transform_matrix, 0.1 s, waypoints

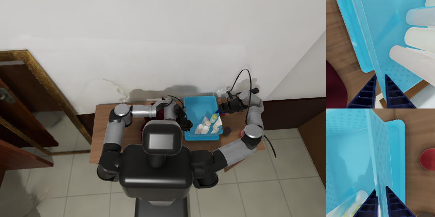R 434 -405 104, 24 46 -86, 3 -89 -46, 14. L 298 -193 98, 2 -47 -88, -16 -87 46, 16. Camera -195 -33 1263, 49 1 -87, 1 -100 0
right matrix: 0.971 0.032 0.237 0.434 -0.082 -0.886 0.457 -0.405 0.224 -0.463 -0.858 0.104; gripper: 0.014
left matrix: 0.987 -0.157 0.019 0.298 -0.130 -0.873 -0.469 -0.193 0.090 0.461 -0.883 0.098; gripper: 0.016

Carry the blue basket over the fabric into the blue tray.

right matrix: 0.974 0.024 0.226 0.430 -0.083 -0.888 0.453 -0.407 0.212 -0.460 -0.862 0.097; gripper: 0.000
left matrix: 0.988 -0.155 0.027 0.302 -0.124 -0.871 -0.475 -0.194 0.097 0.466 -0.879 0.092; gripper: 0.000
